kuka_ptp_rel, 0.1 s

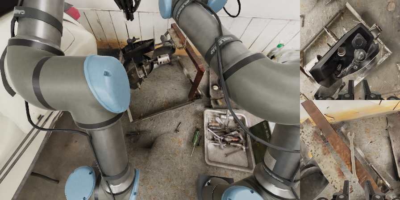R joints -65 -122 -57 -77 80 38, 782 -109 498, 30 -7 -95, -25 -97 0, 26. L joints -87 -120 -36 -113 89 201, 677 181 625, 0 0 -100, 30 95 0, 14. Camera 73 1 943, 48 11 -87, 11 -99 -6

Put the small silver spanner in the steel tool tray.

R: PTP_REL {A1 -0.31, A2 -1.31, A3 1.78, A4 -1.11, A5 0.36, A6 -0.34}
R: GRIP(26.0)
L: GRIP(13.7)
